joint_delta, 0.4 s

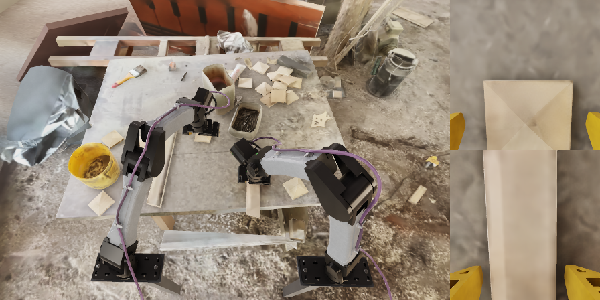R joints 42 111 65 -30 14 43, 313 -84 17, 33 -2 -94, -5 -100 0, 59. L joints -22 143 118 -46 -6 -16, 522 120 20, 34 -3 -94, -8 -100 0, 90. Camera -121 -6 843, 56 3 -83, 2 -100 -2

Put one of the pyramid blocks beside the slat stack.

R492425563414501500499 L499503492505503502463
